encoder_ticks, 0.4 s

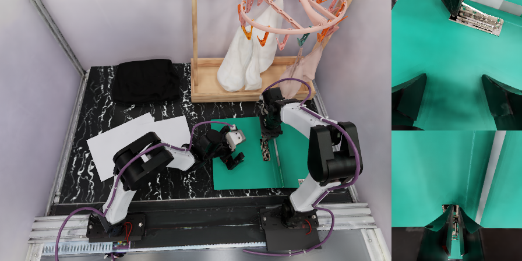R joints 7 100 62 -39 4 6, 314 -277 43, 23 -4 -97, 0 -100 4, 9. L joints -56 123 59 40 14 5, 268 -153 33, 30 -87 -39, -94 -33 1, 91. Camera -104 20 899, 48 -1 -88, -4 -100 -1
2123,3187,2748,1604,2092,2114,9,1412,3442,2719,2500,2209,2107,91

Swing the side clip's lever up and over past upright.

2120,3187,2754,1607,2071,2118,0,1412,3452,2714,2454,2168,2106,91
